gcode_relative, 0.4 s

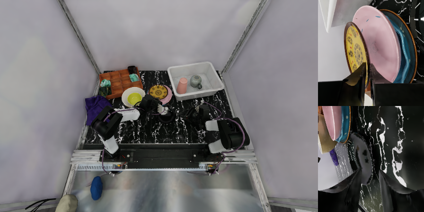R 287 -154 52, 64 58 -51, -16 -55 -82, 29. L 387 28 107, 63 -61 -48, -53 10 -84, 4. Camera -178 15 971, 51 0 -86, 0 -100 0

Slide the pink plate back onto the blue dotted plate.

T1 G91 G1 X-0.2 Y-0.4 Z-0.4 A0.3 B0.0 C-0.1 S29.7
T2 G91 G1 X-0.2 Y-0.1 Z-0.2 A0.0 B0.0 C0.0 S0.0
